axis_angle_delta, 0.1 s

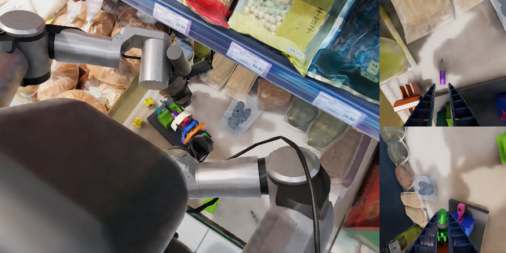R 318 -31 104, 64 -12 -76, -74 18 -65, 14. L 430 117 37, 23 -12 -97, -45 -89 0, 22. Camera 112 -112 886, 28 18 -94, 54 -84 0

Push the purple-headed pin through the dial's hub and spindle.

right gripper: 0.0
left position: 0.1 -0.1 -0.5; rotation: 0.08 0.65 -0.75 0.2; gripper: 2.1
